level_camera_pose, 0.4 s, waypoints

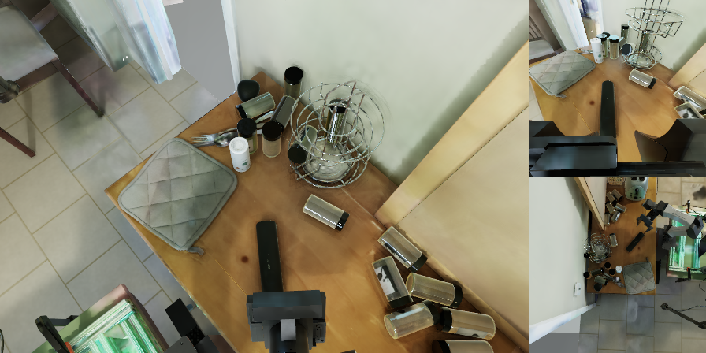R 30 661 48, -1 59 81, 100 -4 4, 69. Camera 732, -1 91 41, 100 1 0
R508665262499559581600496504069

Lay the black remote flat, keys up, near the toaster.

R504669261492558581600500510068
